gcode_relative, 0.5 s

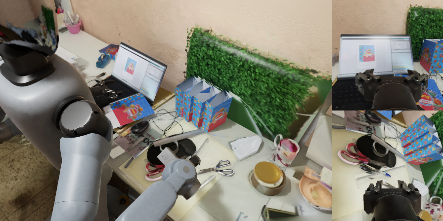R 280 -356 127, 60 23 -77, 80 -21 56, 47. L 415 202 134, 95 -15 -27, -16 -99 0, 103. Camera -171 -617 957, 53 46 -72, 65 -76 0

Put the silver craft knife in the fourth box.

T1 G91 G1 X-12.0 Y-18.2 Z-19.8 A-23.2 B3.7 C22.8 S30.5
